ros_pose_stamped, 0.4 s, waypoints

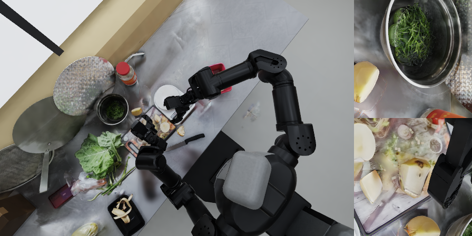R 488 -41 124, 30 53 -80, 87 -50 -1, 88. L 587 95 121, 73 -5 -68, -5 -100 2, 67. Camera 341 45 1191, 8 -10 -99, -77 -63 0
right_pose: {position: {x: 0.4878, y: -0.0405, z: 0.1244}, orientation: {x: -0.820, y: -0.475, z: -0.274, w: 0.163}}
right_gripper: {position: 0.0883}
left_pose: {position: {x: 0.5875, y: 0.0950, z: 0.1208}, orientation: {x: 0.917, y: -0.018, z: 0.397, w: 0.017}}
left_gripper: {position: 0.0666}

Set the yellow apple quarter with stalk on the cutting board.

right_pose: {position: {x: 0.4474, y: -0.1125, z: 0.1253}, orientation: {x: -0.831, y: -0.484, z: -0.238, w: 0.140}}
right_gripper: {position: 0.0887}
left_pose: {position: {x: 0.6207, y: 0.0542, z: 0.0642}, orientation: {x: 0.956, y: 0.000, z: 0.292, w: 0.004}}
left_gripper: {position: 0.0663}
